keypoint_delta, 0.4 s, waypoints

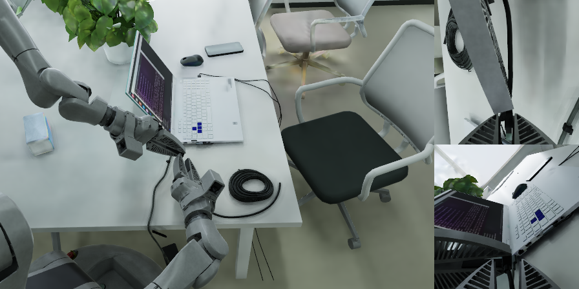R -101 794 672, -24 19 95, 71 70 4, 25. L -115 791 707, 70 70 15, -71 71 -4, 13. Camera 869, 0 73 68, 100 0 0

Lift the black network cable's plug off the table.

R498500507505505501499498499 L500500500509490500491509498
